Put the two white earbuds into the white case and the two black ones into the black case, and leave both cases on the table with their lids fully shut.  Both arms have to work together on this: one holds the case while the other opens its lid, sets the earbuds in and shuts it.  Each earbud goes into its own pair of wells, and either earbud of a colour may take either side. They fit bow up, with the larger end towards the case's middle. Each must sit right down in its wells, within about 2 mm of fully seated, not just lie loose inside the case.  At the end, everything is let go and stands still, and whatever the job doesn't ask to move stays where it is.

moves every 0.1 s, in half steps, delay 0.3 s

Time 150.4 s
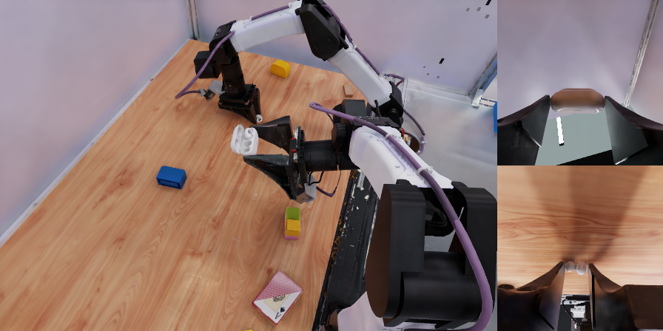C552 R503673431520598494532500595031 L502613350404525513486497401068

R500500500500502500491
R500500500500500500493
hold
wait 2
R500500500500500500505
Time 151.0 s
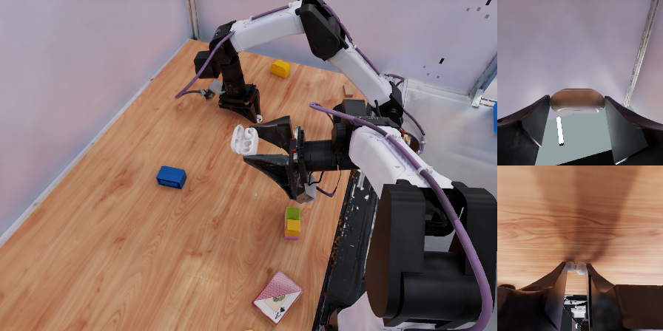C552 R503673431520598493532500595026 L502613350404525513486497401068

hold
R500494500
R501488502502500499500
R501476507509502498500
R500462513514504499500
R494452521532508505500
R487448526549510509500
R476450525569514521500
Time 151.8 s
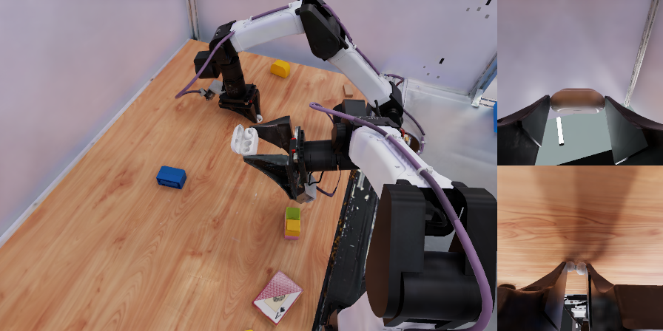C552 R503672431520598495534498594026 L502613350404525513486497401068

R462448523582514534500
R449446523590520550500
R435444527596522564500
R429442527594528578500
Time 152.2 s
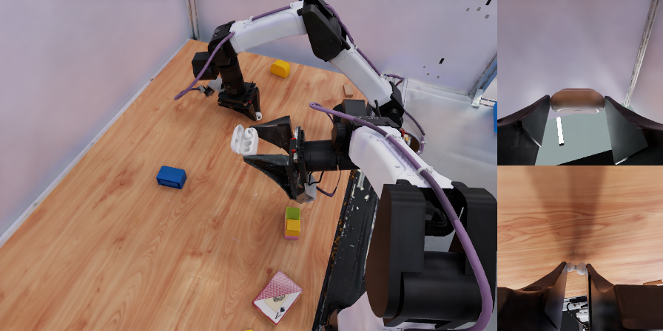C552 R502670431517597519538476589026 L502613350404525513486497401068

R423440526592530588500
R428436520587532600500
R427430515581532609500
R440426505575532617500
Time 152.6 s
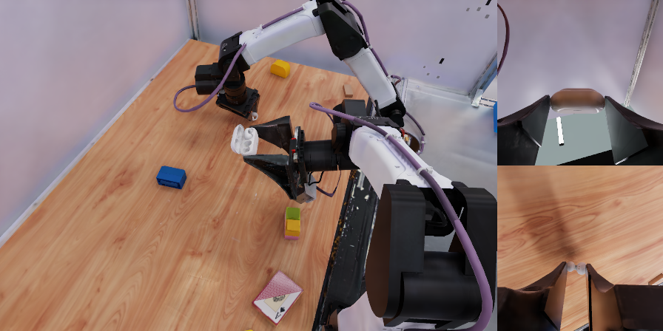C552 R499668430500586551550456575026 L502613350404525513486497401068

R448418496568530625500
R463418489557528624500
R475420485546524620500
R478436489533520604500
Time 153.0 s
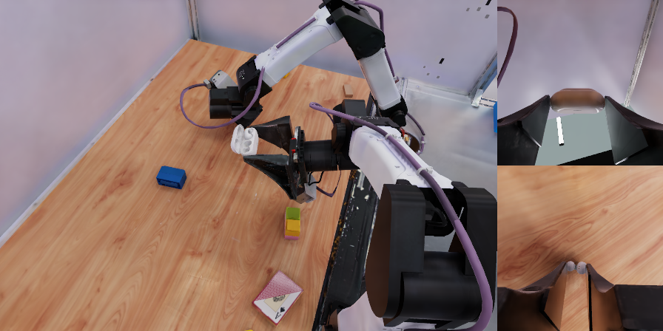C552 R496667427476560577573459555026 L502613350404525513486497401068

R482452491526518589500
R480470498517514569500
R481486502513512551500
R488494507512510534500
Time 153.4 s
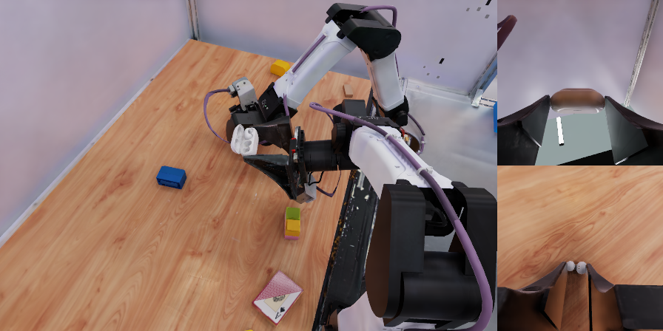C552 R497666423461534586587483546026 L502613350404525513486497401068

R494498508512508521500
R498494507510506515514
R499494506509504511500
R501494504506504508510
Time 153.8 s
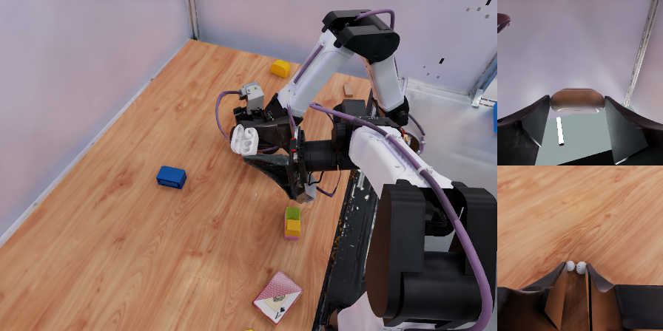C552 R495666423459525588590498543026 L502613350404525513486497401068

R501488504506504508500
R500484503508504506500
R500484503508504506500
R501484504508504506500
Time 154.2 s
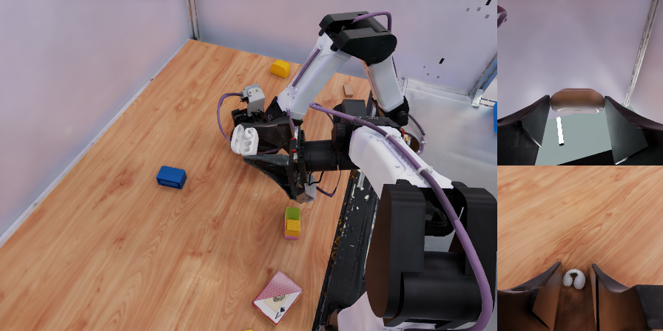C552 R495668423459524588591499542039 L502613350404525513486497401068

R500486503507504505508
R500488503507502505508
R498492501503502503506
R497496500
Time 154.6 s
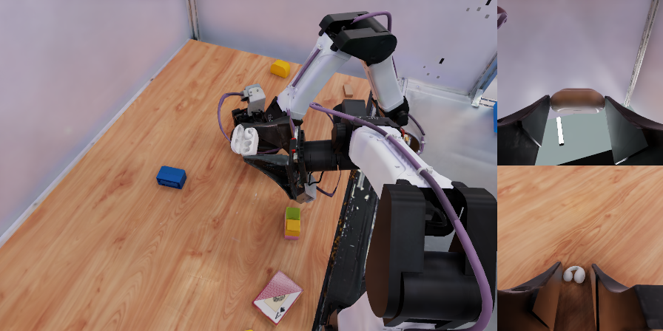C552 R495667423460522589591500541040 L502613350404525513486497401068

hold
hold
hold
hold
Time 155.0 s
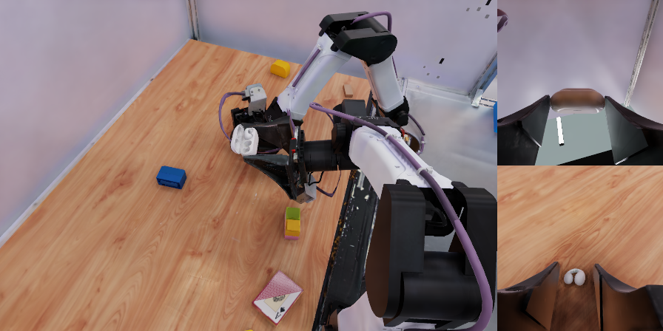C552 R495666423460520589591501541046 L502613350404525513486497401068

hold
hold
hold
hold
